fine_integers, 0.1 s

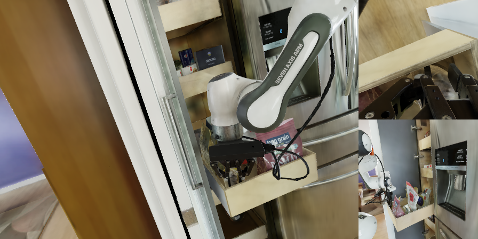R 451 245 15, 7 5 -100, 80 59 8, 26. Camera 87 691 447, 74 -61 -29, -68 -68 -28
45094,24510,1463,13917,27703,1145,2576

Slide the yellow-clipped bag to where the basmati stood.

47289,21954,971,14428,26992,769,2686
